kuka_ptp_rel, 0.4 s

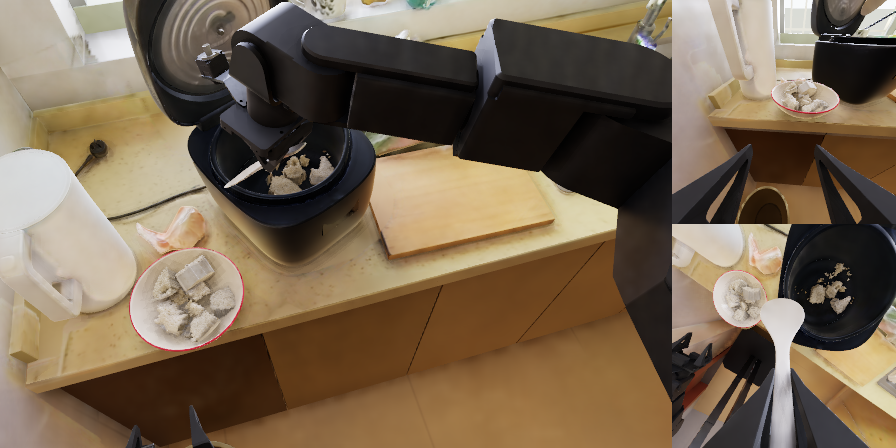R joints -91 8 83 -76 -87 -32 89, 518 38 325, 10 11 -99, 59 -80 -3, 16. L joints -28 1 10 119 4 -5 -15, 307 253 89, 97 7 -24, 7 -100 0, 70. Camera 113 71 773, 54 -15 -83, -27 -96 0

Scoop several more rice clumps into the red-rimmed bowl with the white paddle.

R: PTP_REL {A1 -0.54, A2 0.36, A3 1.20, A4 -0.31, A5 -1.59, A6 0.13, A7 -0.92}
R: GRIP(0.0)
